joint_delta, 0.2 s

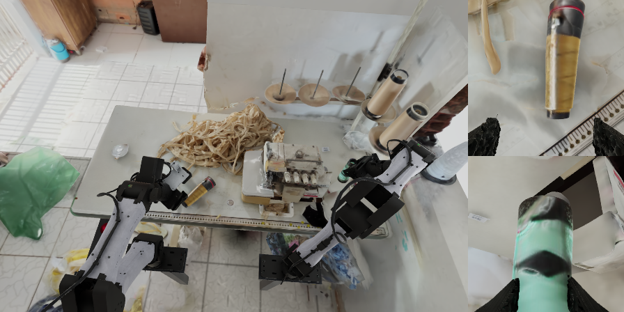R joints -47 109 98 -81 -35 87, 312 -416 160, 39 42 -82, -71 70 2, 28. L joints -4 49 38 -52 15 29, 203 173 110, 41 -28 -87, -60 -80 -2, 68. Camera -138 -25 926, 53 1 -85, 7 -100 3

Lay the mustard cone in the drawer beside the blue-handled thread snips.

R500500500500500500472 L456512507498502480501
